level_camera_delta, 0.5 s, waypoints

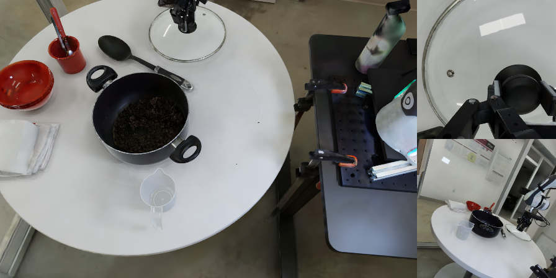R -62 694 752, 0 100 -2, -48 -1 -88, 46. Camera 775, 0 89 45, 100 0 0

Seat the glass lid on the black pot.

R483369420502502499460
